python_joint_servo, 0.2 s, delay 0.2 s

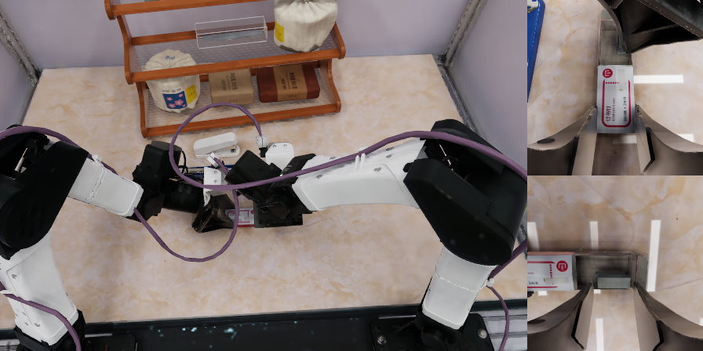R joints 53 101 57 -25 28 48, 252 -57 31, 54 -3 -84, -1 -100 3, 40. L joints -27 107 38 25 55 39, 262 33 22, -1 -91 -40, -100 1 1, 38. Camera -128 -8 745, 56 -3 -83, -6 -100 0
right.servo_j([0.931, 1.768, 0.991, -0.439, 0.491, 0.840])
right.gripper.move(0.040)
left.servo_j([-0.472, 1.874, 0.667, 0.428, 0.959, 0.676])
left.gripper.move(0.038)

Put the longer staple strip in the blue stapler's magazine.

right.servo_j([0.932, 1.768, 0.996, -0.428, 0.497, 0.847])
right.gripper.move(0.041)
left.gripper.move(0.036)
